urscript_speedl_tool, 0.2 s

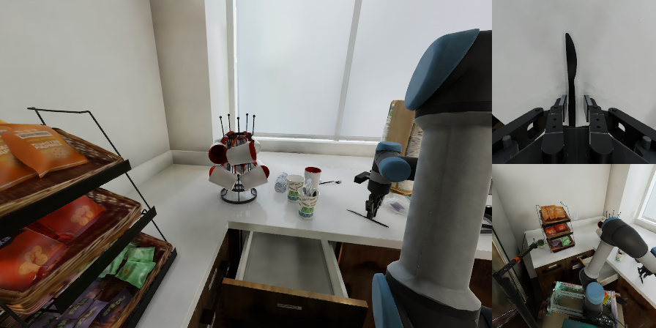R 527 477 698, 0 100 0, 80 -1 61, 25. Camera 504, 0 34 94, 100 0 0

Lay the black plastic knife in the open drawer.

speedl(in_tool([0.000, -0.002, 0.009, 0.00, 0.00, 0.00]), a=5)
rq_move(180)
